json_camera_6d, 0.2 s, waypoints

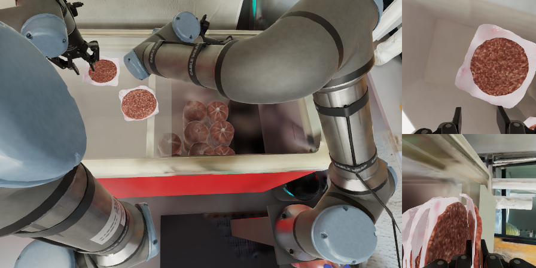R 144 -291 858, 90 -2 44, 40 -38 -83, 12. L -366 -205 736, -9 36 93, 94 -29 20, 45. Camera 722, 7 -35 -93
{"right": {"position": [0.144, -0.291, 0.858], "rotation": [-0.181, -0.924, 0.336, 0.398, -0.381, -0.834], "gripper": 0.012}, "left": {"position": [-0.366, -0.205, 0.736], "rotation": [-0.338, -0.888, 0.313, 0.937, -0.287, 0.199], "gripper": 0.045}}

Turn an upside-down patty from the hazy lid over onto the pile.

{"right": {"position": [0.145, -0.293, 0.854], "rotation": [-0.180, -0.924, 0.336, 0.399, -0.381, -0.834], "gripper": 0.026}, "left": {"position": [-0.366, -0.205, 0.736], "rotation": [-0.338, -0.888, 0.313, 0.937, -0.286, 0.200], "gripper": 0.044}}
